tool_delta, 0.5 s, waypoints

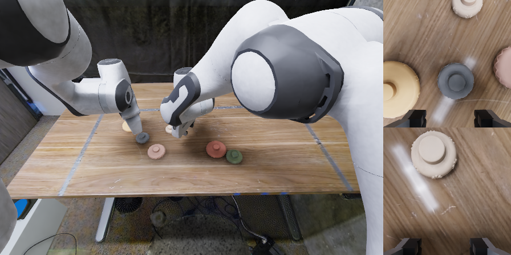R -22 584 557, 2 100 -1, 49 0 87, 43. L -257 539 536, 1 100 -1, 52 -1 -85, 44. Camera 629, -1 72 69, 100 1 0

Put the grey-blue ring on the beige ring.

R316486473501502498501 L510512530500499500499
